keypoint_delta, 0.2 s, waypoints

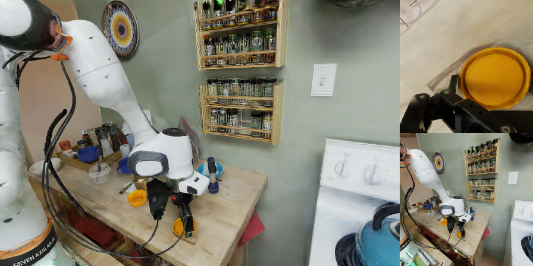R -92 537 530, -1 100 0, -30 -1 95, 87. Camera 540, -3 36 93, 100 8 0

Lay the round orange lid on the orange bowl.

R495498500505499494502501503
